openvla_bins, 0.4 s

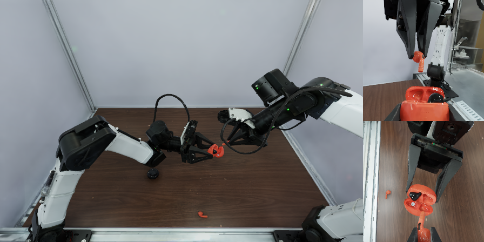R 156 60 531, -61 52 61, 9 -71 70, 15. L 99 99 576, 91 11 -39, -39 54 -74, 50. Camera 655, -1 -77 -64

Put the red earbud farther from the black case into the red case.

128 128 128 128 128 128 24 129 128 127 128 129 128 103
